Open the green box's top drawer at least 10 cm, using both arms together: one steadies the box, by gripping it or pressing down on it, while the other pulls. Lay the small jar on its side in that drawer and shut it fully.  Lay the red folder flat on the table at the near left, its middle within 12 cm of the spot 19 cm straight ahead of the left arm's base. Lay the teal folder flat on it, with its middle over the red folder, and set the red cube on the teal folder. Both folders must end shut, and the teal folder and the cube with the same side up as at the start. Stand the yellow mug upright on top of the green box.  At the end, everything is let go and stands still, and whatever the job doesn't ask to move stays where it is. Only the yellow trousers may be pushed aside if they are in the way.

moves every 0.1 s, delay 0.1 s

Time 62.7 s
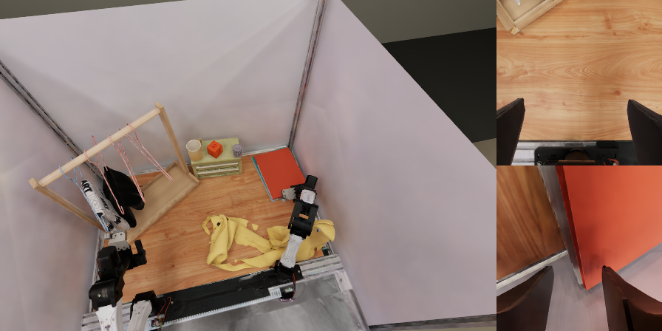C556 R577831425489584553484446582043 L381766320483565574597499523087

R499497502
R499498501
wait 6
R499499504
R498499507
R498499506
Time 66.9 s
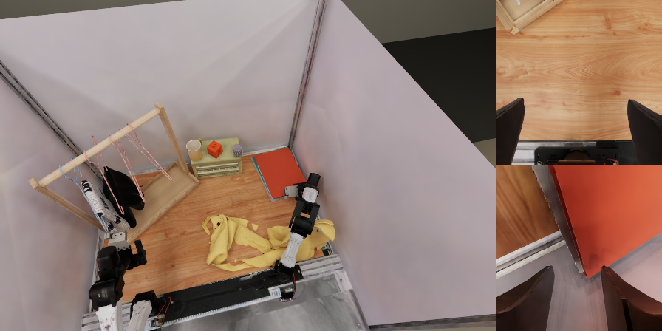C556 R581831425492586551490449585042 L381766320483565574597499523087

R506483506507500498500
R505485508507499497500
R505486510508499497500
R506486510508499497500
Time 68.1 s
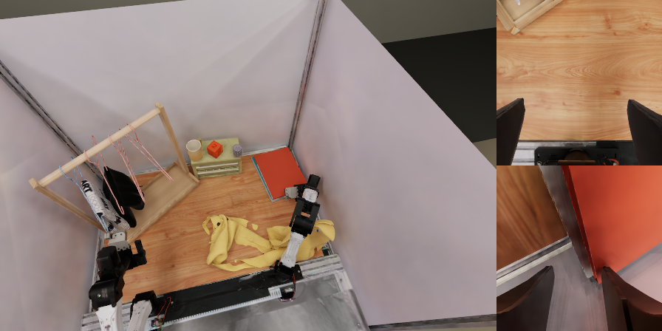C556 R582833426493585552490448585042 L381766320483565574597499523087

R502489506505499498500
R502489506505499499500
R502490505504499499500
R502489504503499499500
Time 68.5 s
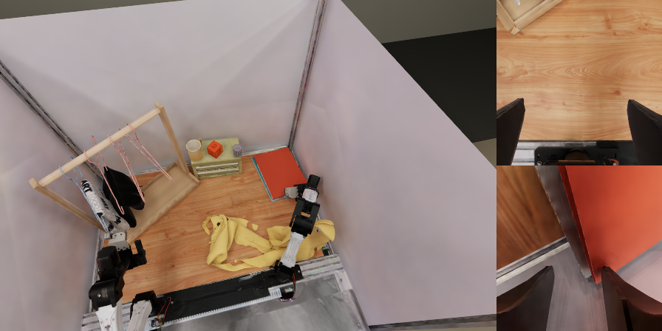C556 R582833426493584553490446584042 L381766320483565574597499523087

R501490504
R500491503
R500491503
R501491503
R500491503
R500492503
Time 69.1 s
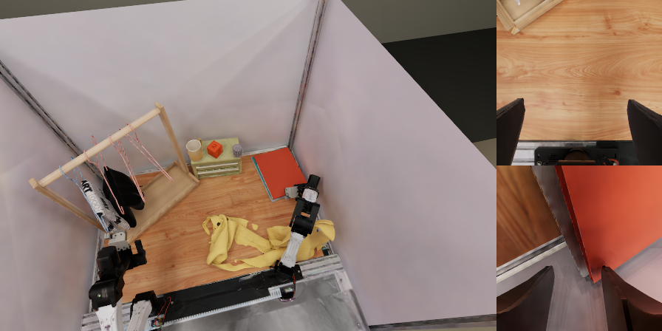C556 R582833427494584554490446583042 L381766320483565574597499523087

R499493502
R500496502
R500498501
hold
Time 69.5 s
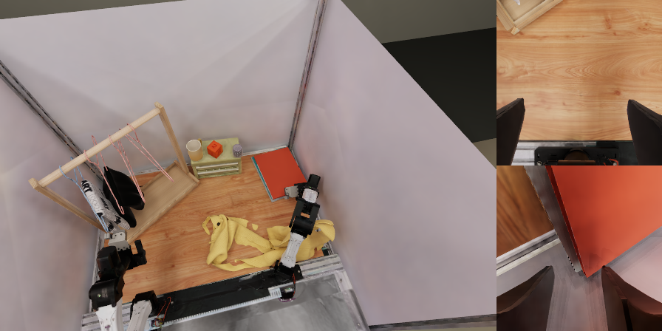C556 R582831427493583555489444582042 L381766320483565574597499523087

hold
R500502499
R500502499
R500502499
R499502499
R499502499
hold
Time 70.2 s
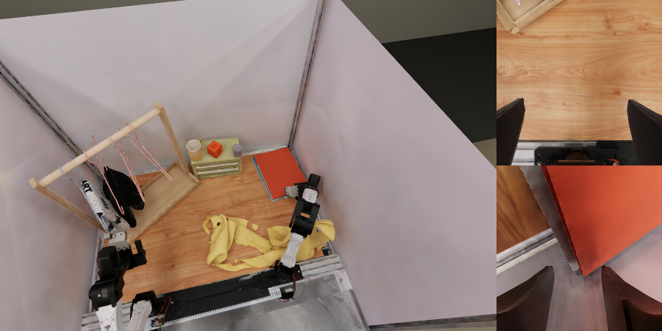C556 R582830428493583555489444582042 L381766320483565574597499523087

hold
R500501499500500500509
R500501499500500500509
R500501499500500500507
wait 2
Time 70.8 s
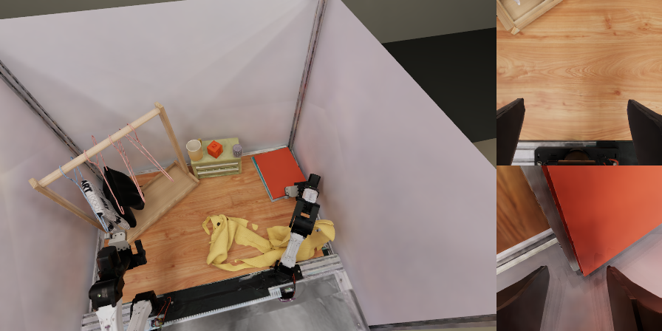C556 R582830427493583555489444582051 L381766320483565574597499523087

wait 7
R495501501500499500500
R490501503500498500500
R486500506500497500500
R481500507500496500500
R479500508500495500500
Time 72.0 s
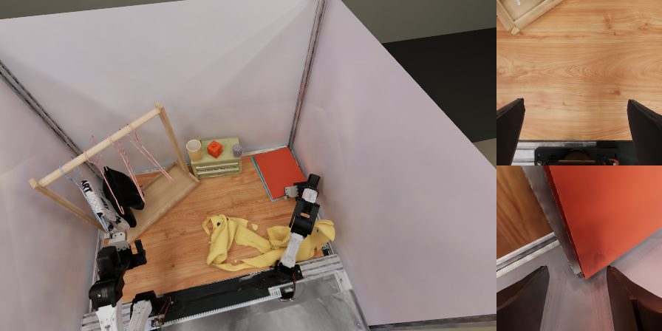C556 R581831428493583555488445582051 L381766320483565574597499523087

R481500507500495500500
R487500505500497500500
R488500505500497500500
R488500504
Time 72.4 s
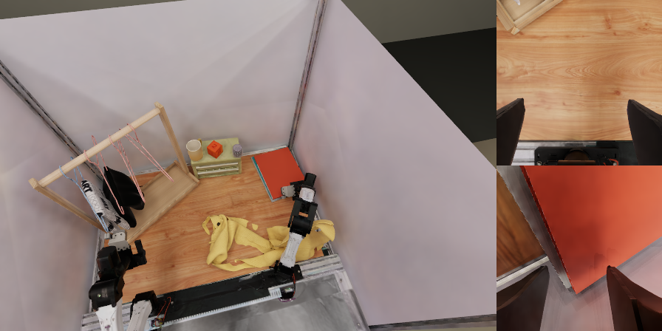C556 R577831429491583555485445582051 L381766320483565574597499523087

R489500504
R488500504500497500500
R489500504
R491500504
